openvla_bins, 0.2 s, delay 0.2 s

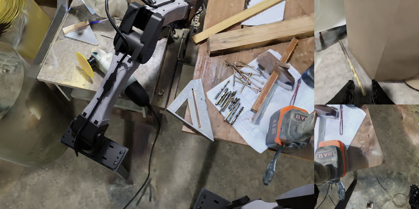R 480 57 515, 19 -4 98, 89 44 -15, 94. L -32 -343 991, -67 -30 68, 61 -74 28, 21. Camera 801, 0 -37 -93

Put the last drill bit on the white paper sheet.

128 128 128 128 128 128 255 128 128 128 128 128 128 59
